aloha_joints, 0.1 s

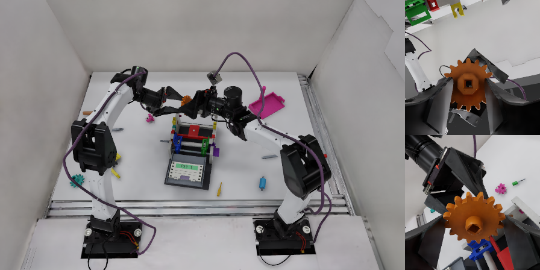R joints 29 99 67 25 -30 29, 395 32 240, 50 86 -11, 70 -48 -53, 74. L joints -13 118 108 -61 54 -92, 402 57 230, 2 -83 -55, 94 -18 30, 44. Camera -170 -14 946, 53 -1 -85, -1 -100 0
[-0.224, 2.066, 1.886, -1.060, 0.947, -1.600, 0.47, 0.503, 1.734, 1.166, 0.438, -0.520, 0.504, 0.79]

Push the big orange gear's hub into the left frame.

[-0.224, 2.066, 1.886, -1.059, 0.947, -1.603, 0.00, 0.503, 1.735, 1.166, 0.437, -0.521, 0.504, 0.35]
